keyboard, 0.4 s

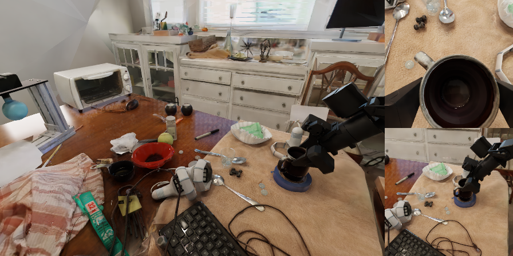R 314 352 412, -50 80 32, 56 2 83, 68. Camera 453, 0 52 85, 100 1 0

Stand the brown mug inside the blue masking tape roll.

> f8 x41
